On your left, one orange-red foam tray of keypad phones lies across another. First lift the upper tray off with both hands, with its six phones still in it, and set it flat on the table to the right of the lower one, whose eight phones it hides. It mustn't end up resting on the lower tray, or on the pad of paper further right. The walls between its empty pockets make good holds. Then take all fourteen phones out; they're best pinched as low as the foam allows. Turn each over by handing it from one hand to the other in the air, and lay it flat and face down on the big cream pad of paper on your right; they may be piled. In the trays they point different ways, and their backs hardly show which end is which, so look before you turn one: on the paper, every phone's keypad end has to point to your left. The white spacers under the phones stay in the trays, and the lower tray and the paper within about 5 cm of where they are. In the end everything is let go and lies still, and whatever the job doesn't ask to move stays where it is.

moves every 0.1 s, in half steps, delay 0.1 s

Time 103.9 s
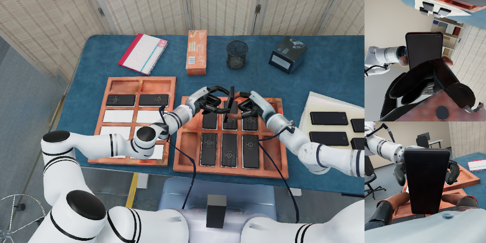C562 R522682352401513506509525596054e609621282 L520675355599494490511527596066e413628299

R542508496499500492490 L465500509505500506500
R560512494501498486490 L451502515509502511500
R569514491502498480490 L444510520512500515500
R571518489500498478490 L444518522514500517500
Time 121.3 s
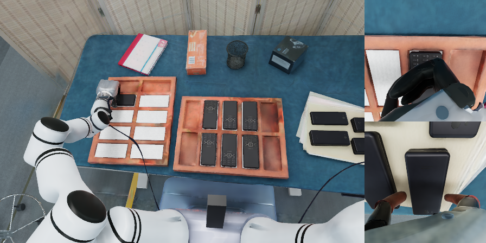C562 R656713348527596497505501600065e614615278 L404716389504600500504500600054e412619304

R466452499495504511500 L500500500500500500485
R448456499490506517500 L500492500500500500485
R437468496486508523500 L500482500
R429476497484506526500 L506464495504506504490
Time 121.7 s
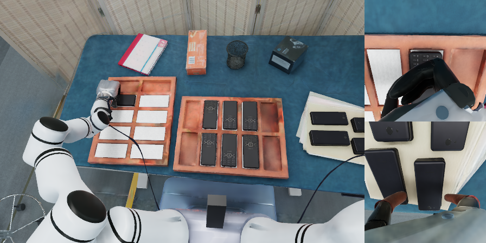C562 R647705347515598490509509599065e615602280 L405715388504600499504501600054e411617303

R429480497484506526500 L512448495511512505490
R429480495486506521500 L525450484515516505490
R429480495488504517500 L536458474517516506490
R429482493490504517500 L542462474517518506490
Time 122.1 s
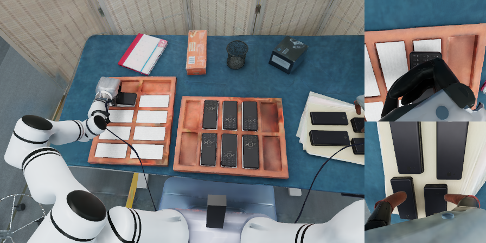C562 R632702346499598480511520597065e613591283 L411706385501600507515493599054e406612301

R431484493492504519500 L542466474518518504490
R431482493492502519500 L541468472518518504490
R431482493490502517500 L545474469517520504490
R427482495490502517500 L547474469517520504490
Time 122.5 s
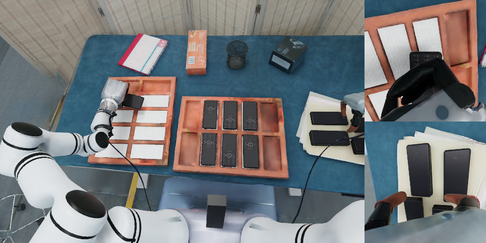C562 R618698344485595474510528596065e610583285 L421700379501598519529482594054e402612297

R427482493492502519500 L547472469518520504490
R431482493492500519500 L549474469517520504490
R431482493492500519500 L549476467517520504490
R429482495492500519500 L551474467516520502490
